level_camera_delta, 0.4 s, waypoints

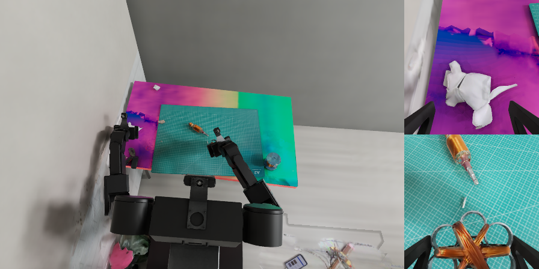R 98 1158 621, -31 77 56, 88 2 47, 84. L -369 1160 715, 3 71 70, 100 0 -5, 78. Camera 1228, 2 86 51, 100 -2 0

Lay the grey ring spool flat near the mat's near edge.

R552511481500512498494 L500500500500500500502
